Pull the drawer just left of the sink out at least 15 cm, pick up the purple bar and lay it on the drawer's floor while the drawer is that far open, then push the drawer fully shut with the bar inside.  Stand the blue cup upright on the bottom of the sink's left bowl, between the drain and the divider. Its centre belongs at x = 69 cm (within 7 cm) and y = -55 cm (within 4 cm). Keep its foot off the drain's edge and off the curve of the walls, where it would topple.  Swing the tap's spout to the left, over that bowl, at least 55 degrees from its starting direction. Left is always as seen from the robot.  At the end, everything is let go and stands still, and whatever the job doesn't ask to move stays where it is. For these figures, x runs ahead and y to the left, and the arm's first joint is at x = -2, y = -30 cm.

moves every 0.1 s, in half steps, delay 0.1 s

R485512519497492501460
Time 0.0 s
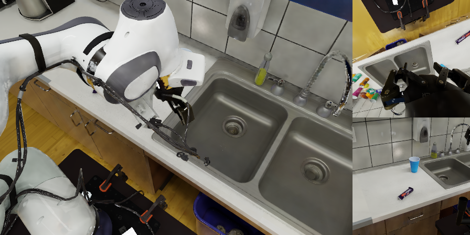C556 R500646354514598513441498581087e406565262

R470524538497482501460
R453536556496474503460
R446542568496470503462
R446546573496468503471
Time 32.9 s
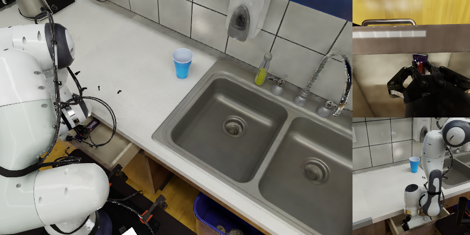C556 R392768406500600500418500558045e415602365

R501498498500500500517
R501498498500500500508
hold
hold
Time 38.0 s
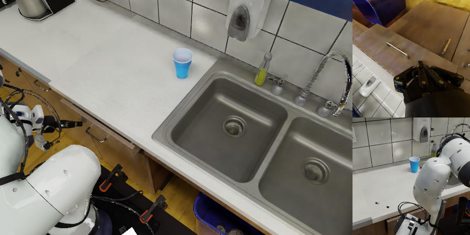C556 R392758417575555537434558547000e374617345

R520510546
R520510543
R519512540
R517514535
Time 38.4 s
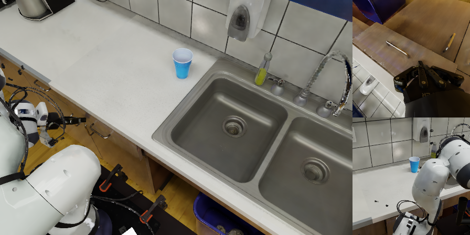C556 R395758422575553539434558548000e375618346

R516514532
R516514532
R516514532
R516514532
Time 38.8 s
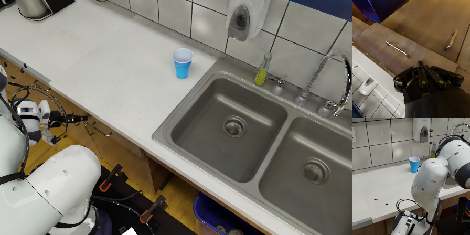C556 R397758425575553540434558549000e375619347

R517514535494498499500
R517514535494498499500
R515514531494496499500
R511514525495496497500
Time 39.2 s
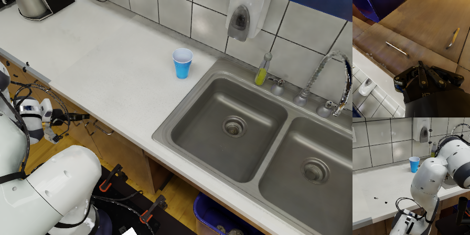C556 R399758427575553539434557549000e376619348

R509514521495496497500
R506514517495498497500
R505514516494498499500
R505514516494498499500
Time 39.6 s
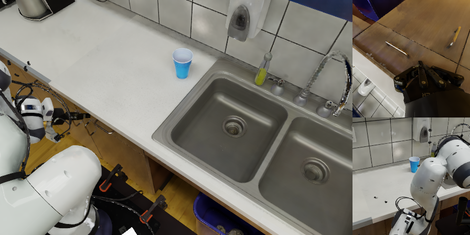C556 R399758428575553540434557548000e377619349

R506514515
R506514515
R508512514
R508510514
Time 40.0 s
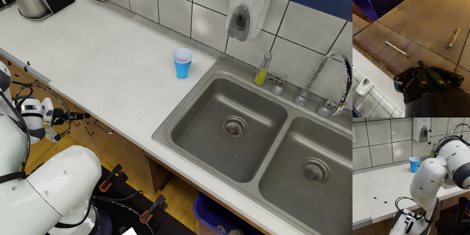C556 R399759428575553540434558547000e377620349

R509508512
R509508512
R512506511
R512504511
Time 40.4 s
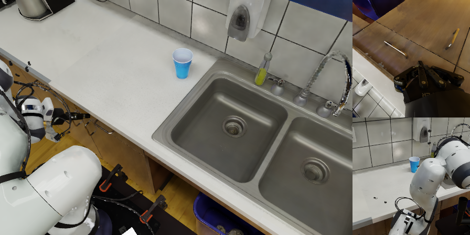C556 R398759428575554540433559546000e377620349

R512504511
R512504511
R498484492
R485466473
R469440448
R452414425
R448376412498504503500
R461392414
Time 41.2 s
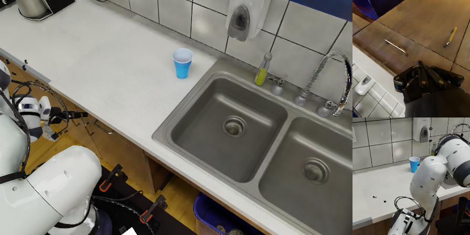C556 R395755428574554541433558546000e377617348

R470374410494506506500
R490360419491510511500
R501342428489512516500
R506372432489512512500
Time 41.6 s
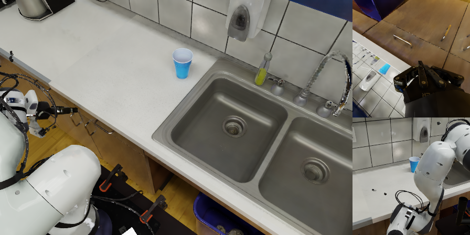C556 R389740424572556541431555546000e379603343

R522368439488512518500
R534368443487512520500
R555374451485512523540
R569380458483512527540
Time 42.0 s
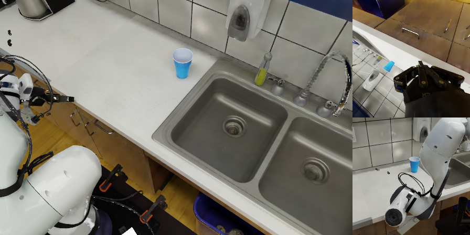C556 R392721425570561537429552548001e388587339

R577406460484512528540
R580428462485510526534
R555458455488506521525
R549472457489506519515
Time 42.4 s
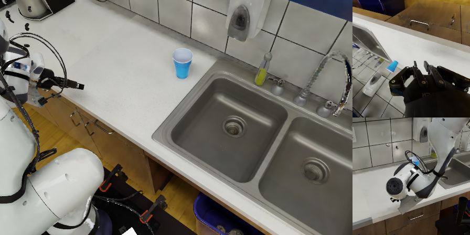C556 R405706429565569532426546549035e402574336

R549478461489506519507
R558478470489506519500
R566474475488506521500
R569472479490506522500
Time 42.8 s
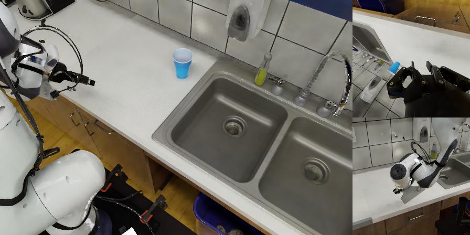C556 R416703431561574528425543549046e409570335

R566470480490506522500
R565470479490506522500
R560472479490506522500
R556472481492506523500
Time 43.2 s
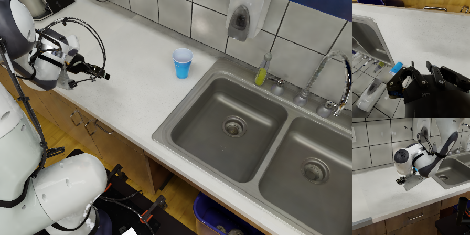C556 R431698435556579525423539550046e417567335

R555474483492506523500
R554474485492506523500
R553474486492506523500
R552474492492504523500
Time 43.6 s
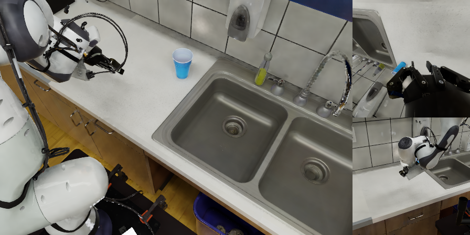C556 R445694438551583521422535551046e423565334

R551472499493504521500
R548472504495504522500
R548474508495504522500
R546478512495506522500
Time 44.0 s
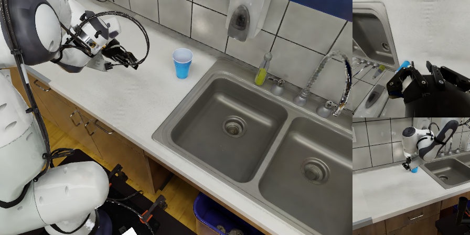C556 R459690441545588518420530552046e429565334

R543482517493506521500
R539488524493504521500
R535494531493504521500
R533504539491504520500
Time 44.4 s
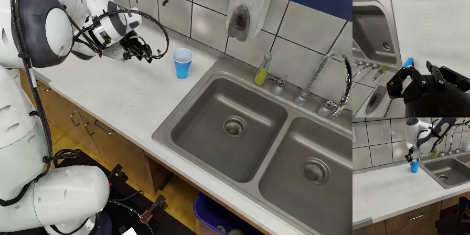C556 R472685445538591516419525554046e434565335

R531510543491506520500
R527514550488506521500
R523516554488506521500
R500518541490504517500
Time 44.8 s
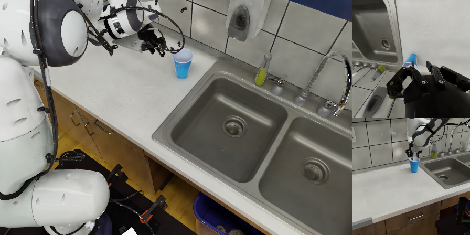C556 R484683452532594513419520555046e438569340

R494520540491504516500
R487520536493504517500
R485518535492504518500
R478514527493502517500
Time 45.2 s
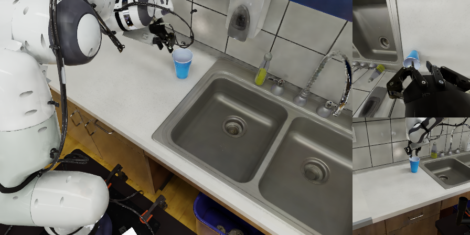C556 R491684458529595511419518556046e441574346

R476514523493502517500
R470514520494502515500
R467514518494502515500
R463514516494502515500
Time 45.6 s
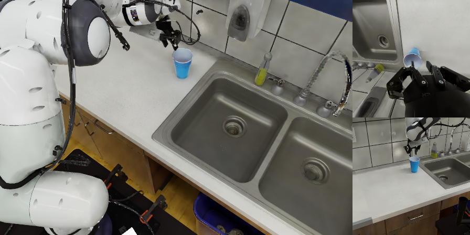C556 R496684462527596510419516556046e444577349

R462514515494502515500
R461512513494502515500
R461512513494502515500
R459512512494502515500
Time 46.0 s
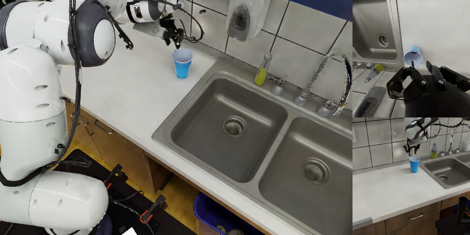C556 R498684464525596509419516557046e446580352

R455512507495502513500
R451512505495502513500
R447512500496500511500
R445512499496500511500
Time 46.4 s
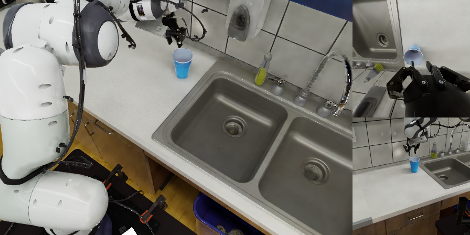C556 R500684466525596509419515557046e447581353

R445512497496500511500
R445512497496500511500
R454508497495500509500
R470504497496500507500
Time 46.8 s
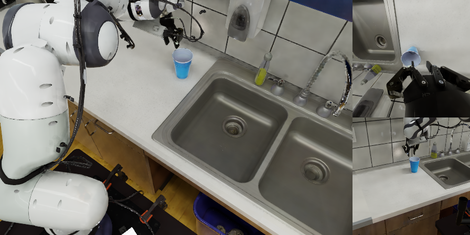C556 R496685466522597508419513557046e446582353

R486500497
R497498496
hold
hold
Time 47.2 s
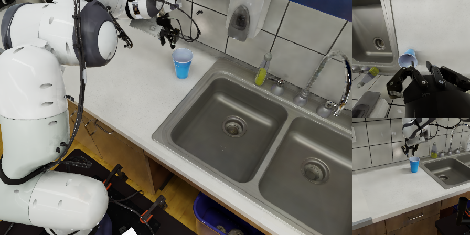C556 R492686466519598507418512557046e446582353

hold
hold
hold
hold
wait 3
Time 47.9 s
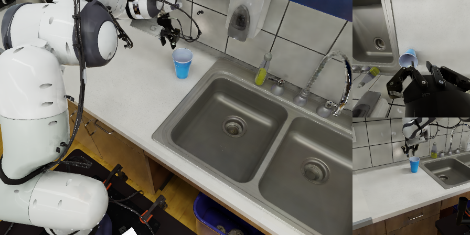C556 R493686465519598507419512557046e446582353

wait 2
R509518512
R519536524
R528562532
R535584536
R533592535
R530590533
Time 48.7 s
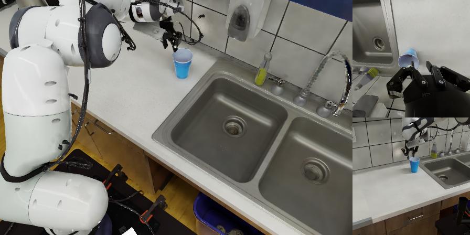C556 R495692466519598505419513557046e447586356

R524572532
R518556529507500499500
R512534527507500499500
R510520524507500499500
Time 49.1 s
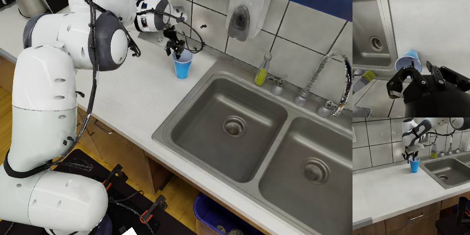C556 R498702468520598504419514557046e449592360

R506510522506500501460
R505508519506500501460
R506510517506500501460
R506512515504500500466
